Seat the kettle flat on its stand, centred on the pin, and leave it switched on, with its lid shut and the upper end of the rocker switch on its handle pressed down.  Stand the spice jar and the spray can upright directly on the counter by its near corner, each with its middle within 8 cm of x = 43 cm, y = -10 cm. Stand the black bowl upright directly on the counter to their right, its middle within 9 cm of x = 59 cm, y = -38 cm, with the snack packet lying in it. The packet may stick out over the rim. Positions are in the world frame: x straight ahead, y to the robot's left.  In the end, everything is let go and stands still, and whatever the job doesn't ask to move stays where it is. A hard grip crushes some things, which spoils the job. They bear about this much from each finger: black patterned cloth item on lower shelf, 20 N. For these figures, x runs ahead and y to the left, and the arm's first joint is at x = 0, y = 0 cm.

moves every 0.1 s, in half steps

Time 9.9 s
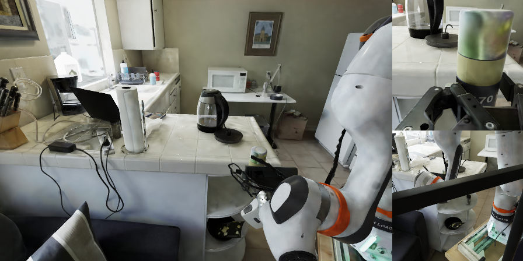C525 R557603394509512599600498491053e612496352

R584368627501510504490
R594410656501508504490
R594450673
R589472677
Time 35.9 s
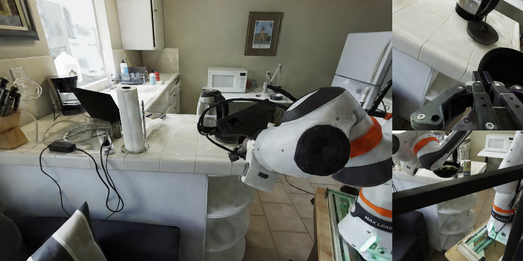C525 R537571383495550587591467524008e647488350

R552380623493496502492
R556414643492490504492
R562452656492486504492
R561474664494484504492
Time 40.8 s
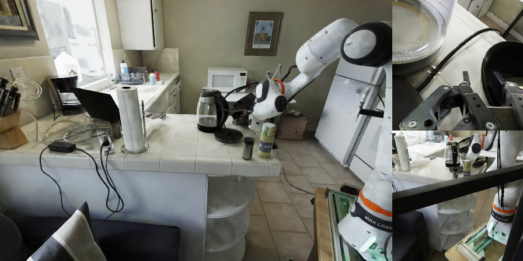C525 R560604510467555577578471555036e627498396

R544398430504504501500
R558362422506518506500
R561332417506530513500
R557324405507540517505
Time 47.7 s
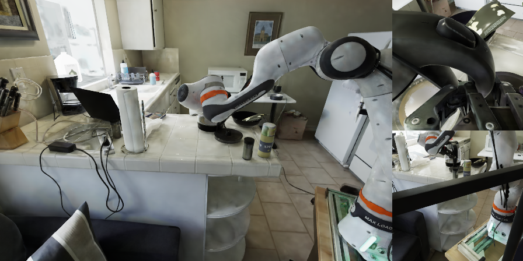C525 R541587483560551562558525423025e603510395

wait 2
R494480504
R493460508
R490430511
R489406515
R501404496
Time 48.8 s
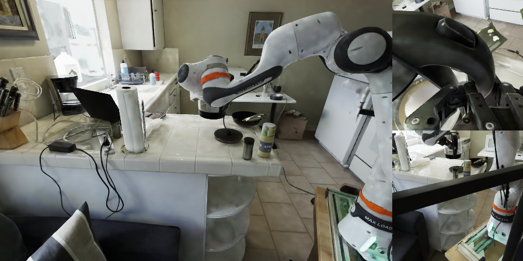C525 R543567479561550562557526422025e608504390

R587526371496504501490
R595526367497506501490
R599522368
R589522386
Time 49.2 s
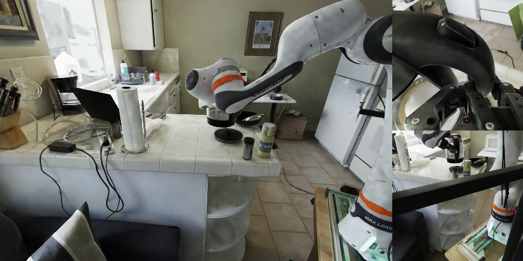C525 R552570463563550560556524421025e615497382

R577524403501504504490
R553532437
R531540464500502506490
R514534484500500506490
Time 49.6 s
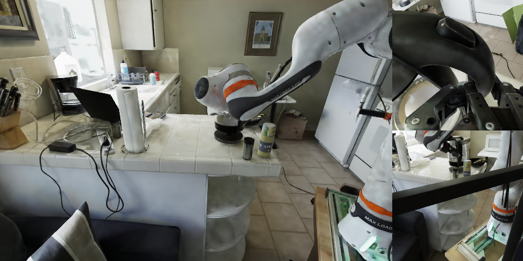C525 R561574452564548559555525420025e621493376

R505526491497500508490
R500516494497500508490
R499508496497502508490
R499506496497502508490
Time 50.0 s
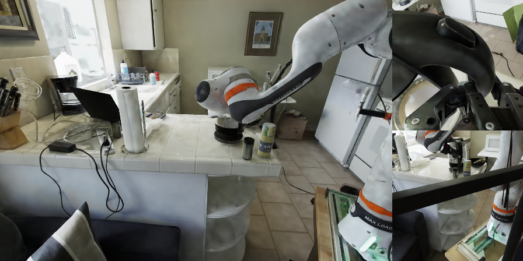C525 R562576452564548560555525421025e621493376

R499506496497502508490
R501504496498502506490
R501502496
R503500497
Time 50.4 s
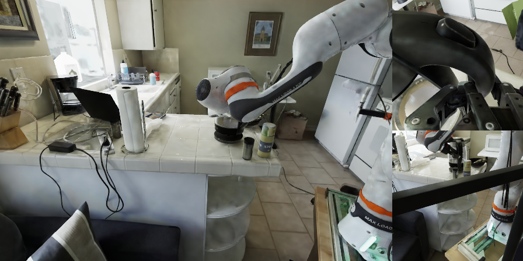C525 R562576452563550559554526420025e621493376

R501502496
R501502496
hold
hold
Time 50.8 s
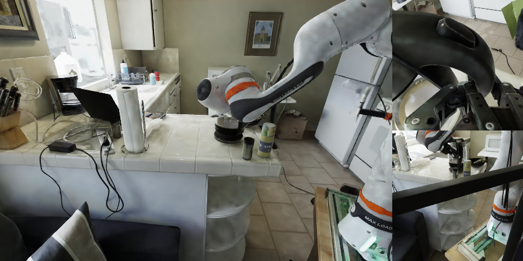C525 R562576451563551559554526420025e622493375

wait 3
R499506502
R497512501500498500490
R497522501
R497528501
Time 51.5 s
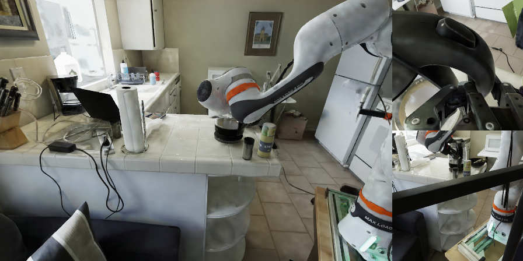C525 R562578451563551559554526420025e622493375

R499534502
R499536504
R496536505
R494536506
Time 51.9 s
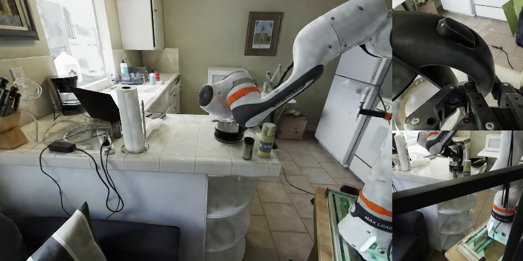C525 R563582450562552559554526420025e621493376

R493528508
R493520508
R493512508
R493510508
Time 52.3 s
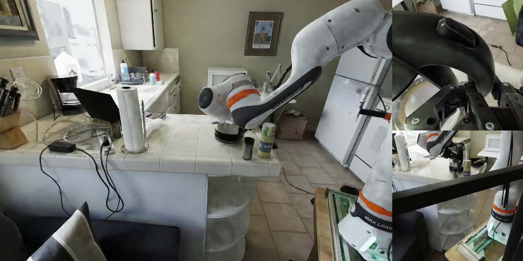C525 R563584450562552559554526420025e621493376

R494510506
R494510506
R492510504
R493510502
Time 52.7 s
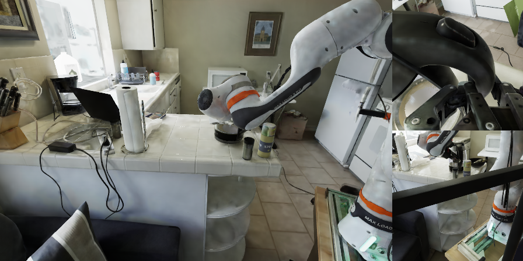C525 R562584451562550560555527421025e620494377

R494510500
R494510498
R496510499
R496510499
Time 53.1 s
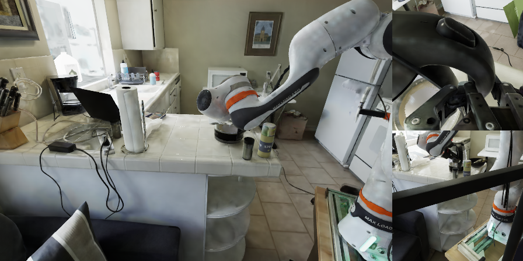C525 R562584451563550560555526420025e619494377

R496510499
R499510497
R499510497
R499510497
R499510497
R499510497
R499510497497500501517
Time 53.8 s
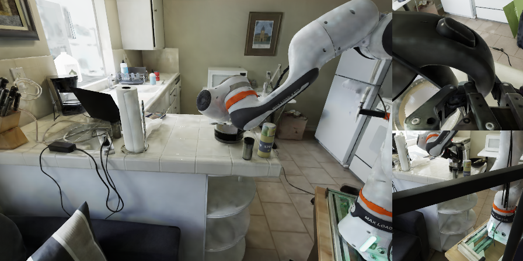C525 R562584451563550560555526420025e619494378

R499510497497500501517
R499510497497500501517
R499510497497500501516
R489494484496500499507
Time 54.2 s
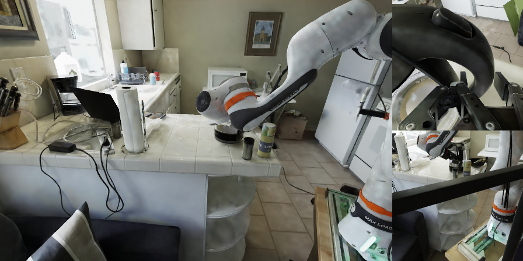C525 R561585452562550560554527420042e618495378

R478476472
R463456454
R454444441
R461424447503502497500
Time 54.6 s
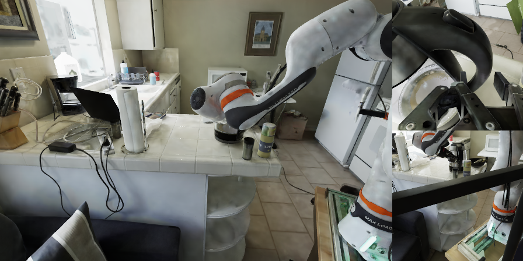C525 R554580447561550562555530422042e617495377

R471410461509502497500
R487394483518502496460
R497380501527500496460
R512374515531500496461
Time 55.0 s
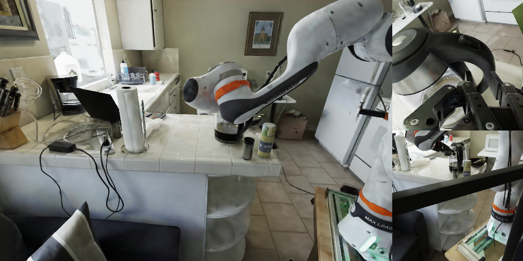C525 R549569445560545566556536425028e616495375

R525372521533500496471
R546402526524500497482
R565436532518500497492
R576468532509500497500
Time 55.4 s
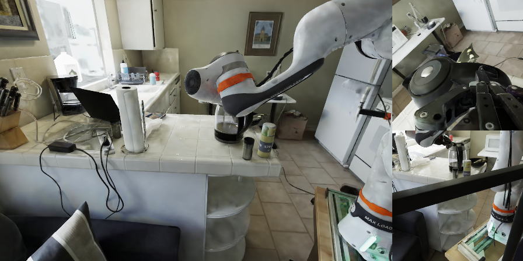C525 R551554450560535572556546431000e619493373

R578488532506500496500
R563496521
R546494509
R532492500
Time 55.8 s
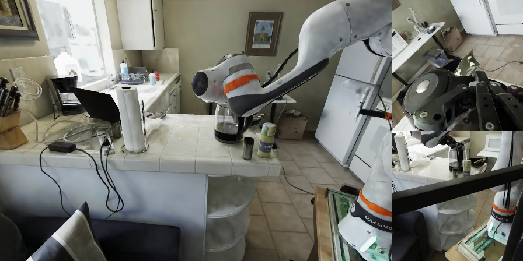C525 R557555454561533572555547431000e622492372

R527490496
R525488496
R524488497
R522490497
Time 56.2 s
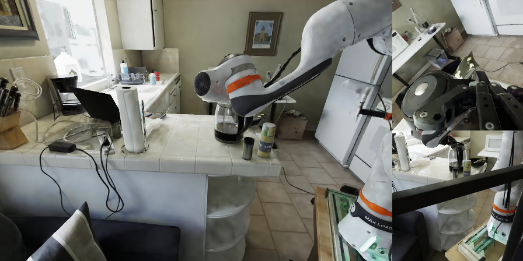C525 R559554454561533572556547432000e624492371

R515492499
R509496499
hold
hold
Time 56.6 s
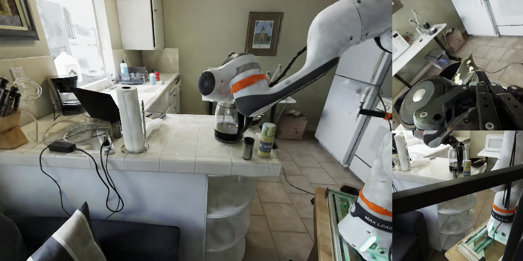C525 R561553453560532573556548432000e626491369

R496502501
R496500501
R496500501
R496500501
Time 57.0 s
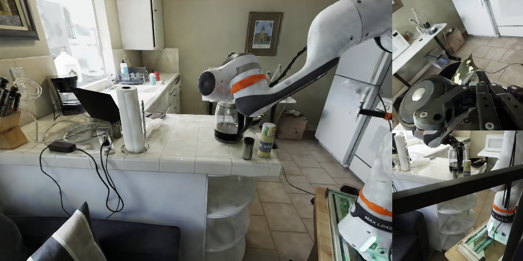C525 R561553453560532573557547432000e626491369

R495506503
R494512504
R494514506
R492520506
R492524506
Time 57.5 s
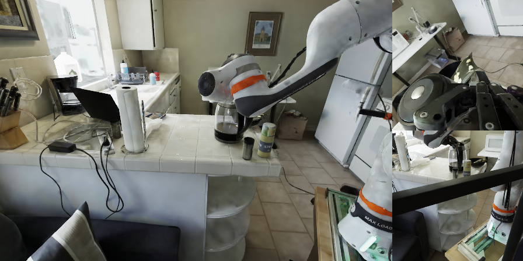C525 R561554454560533573557546432000e626491370

R492522506
R492522506
R493522508
R494518506
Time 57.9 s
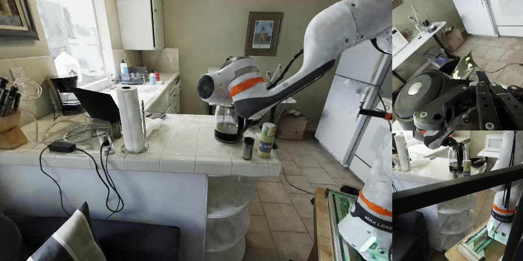C525 R560556454560533573558545432000e625491371

R494516506
R494516504
R494514504
R495514503
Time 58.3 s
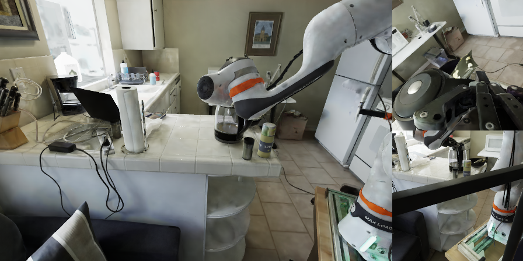C525 R560557454560533573558545432000e624491371

R495512503
R495510503
R495510503
R500500500
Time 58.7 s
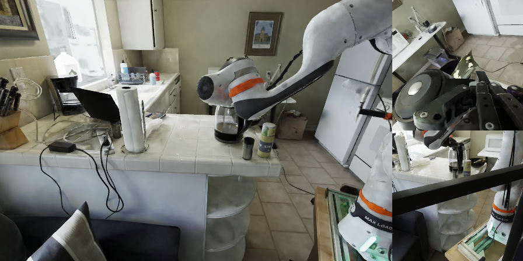C525 R560557454560533573557546432000e624491371

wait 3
R502484494
R504468489
R486462472
R471458454
R445466425496500494540
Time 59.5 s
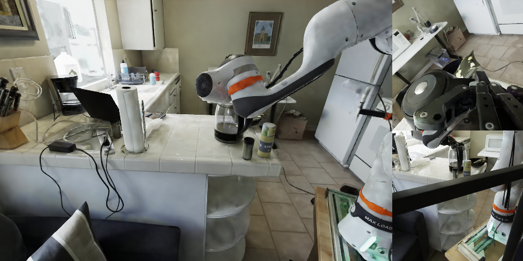C525 R558555453560533573556548433000e624491371

R423480403492500491540
R408508383477500480540
R404530371466502470540
R403546368456504460540
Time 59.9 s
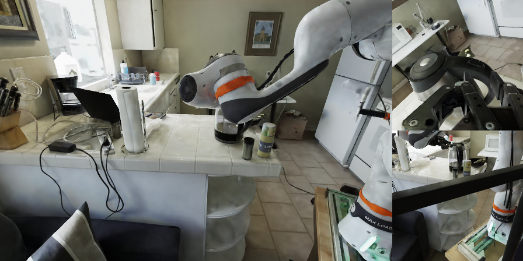C525 R545554436559532574563539433037e614495372

R403552368453504457540
R410552377453504457540
R420548387456506460536
R439534410462506468526
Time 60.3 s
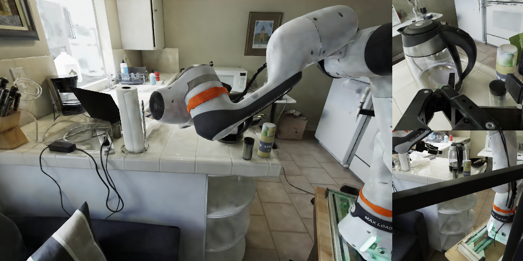C525 R532562419564532569569514429075e598505373

R456524430468508475516
R475510454478508484506
R491498470482508490500
R501492479488506492500
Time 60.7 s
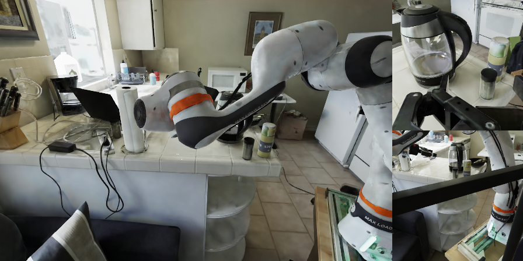C525 R527565415567533566569505428086e591512373

R506488481489506494500
R508490482491504495500
R509490480491504495500
R506492483493502496500
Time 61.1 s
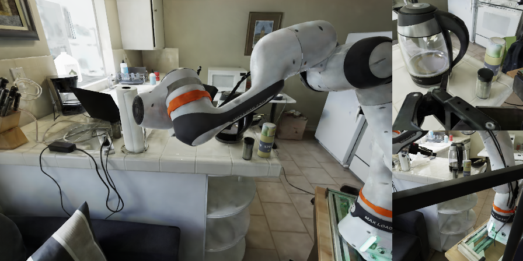C525 R527564413569534564568502426086e590513373

R504494489
R501498496
hold
hold
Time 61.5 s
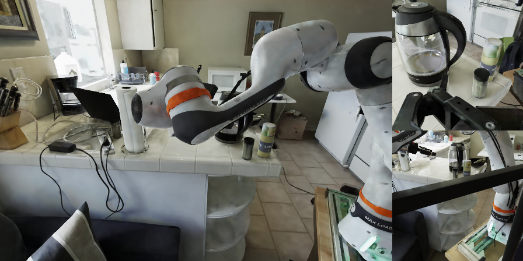C525 R527563412569534563568500426086e590513373

hold
hold
hold
hold
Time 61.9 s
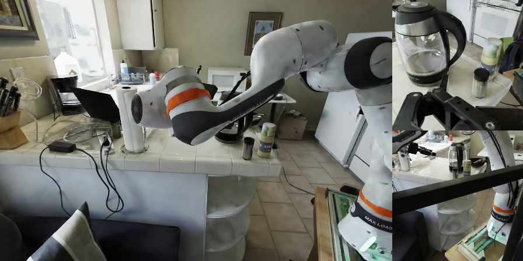C525 R527564412569534563567500426086e590513373

hold
hold
hold
hold
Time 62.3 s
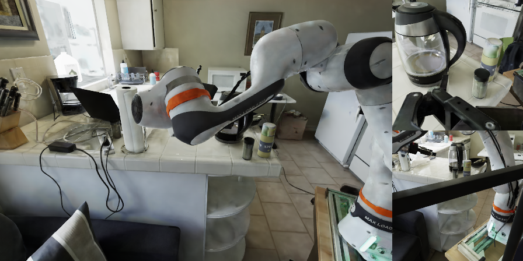C525 R527564412570534563567500426086e590513373

hold
hold
hold
hold
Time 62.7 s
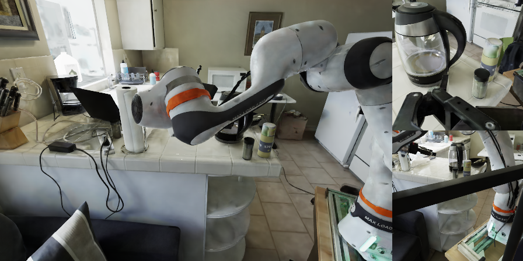C525 R527564412570534563567500426086e590513373

done
